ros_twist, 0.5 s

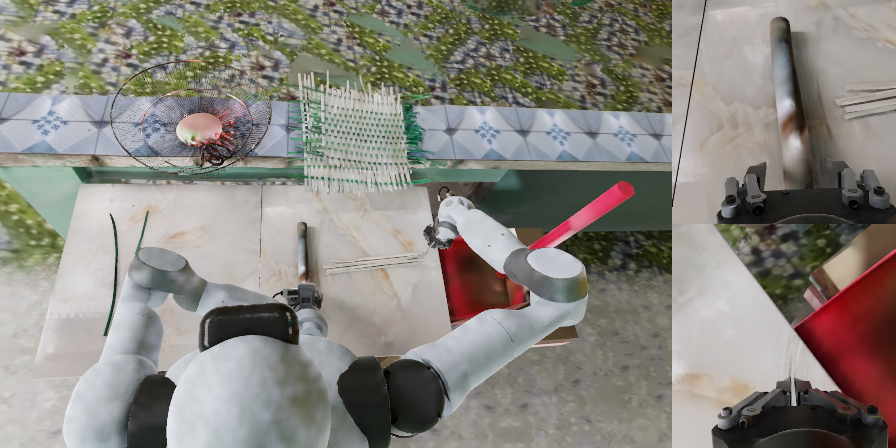R 466 -520 39, 12 -11 -99, -64 -77 1, 5. L 344 -95 34, 57 -4 -82, -8 -100 0, 60. Camera -27 -30 1217, 44 -14 -89, -10 -99 10

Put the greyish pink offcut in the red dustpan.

right_twist: {linear: {x: -0.102, y: -0.066, z: 0.002}, angular: {x: 0.00, y: 0.00, z: 0.00}}
right_gripper: {position: 0.000}
left_twist: {linear: {x: -0.032, y: 0.022, z: 0.067}, angular: {x: 0.00, y: 0.00, z: 0.00}}
left_gripper: {position: 0.060}
